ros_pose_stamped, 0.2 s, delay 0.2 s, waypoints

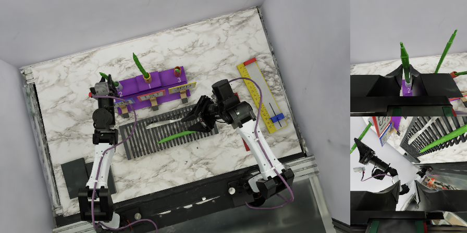R 318 -94 256, 13 72 -68, -75 -38 -54, 44. L 575 161 229, 99 -16 -1, -16 -98 7, 17. Camera 236 -21 1342, 11 -3 -99, -27 -96 0
right_pose: {position: {x: 0.3179, y: -0.0942, z: 0.2560}, orientation: {x: -0.825, y: 0.402, z: 0.109, w: 0.382}}
right_gripper: {position: 0.0440}
left_pose: {position: {x: 0.5750, y: 0.1608, z: 0.2294}, orientation: {x: 0.710, y: -0.035, z: 0.699, w: 0.081}}
left_gripper: {position: 0.0171}

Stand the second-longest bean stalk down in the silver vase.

right_pose: {position: {x: 0.3179, y: -0.0939, z: 0.2552}, orientation: {x: -0.824, y: 0.403, z: 0.106, w: 0.383}}
right_gripper: {position: 0.0441}
left_pose: {position: {x: 0.5744, y: 0.1576, z: 0.2288}, orientation: {x: 0.708, y: -0.044, z: 0.700, w: 0.081}}
left_gripper: {position: 0.0000}
